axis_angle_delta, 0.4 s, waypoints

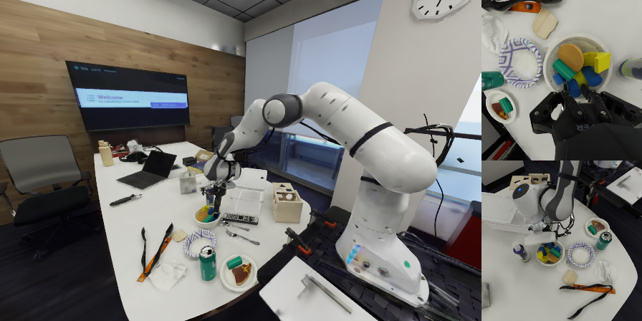R 621 165 61, -6 25 -97, 77 -60 -21, 42. Camera -32 574 650, 70 -63 -34, -66 -75 2

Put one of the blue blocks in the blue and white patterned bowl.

position: 0.1 -0.1 0.4; rotation: 0.33 -0.92 0.19 0.8; gripper: 4.2
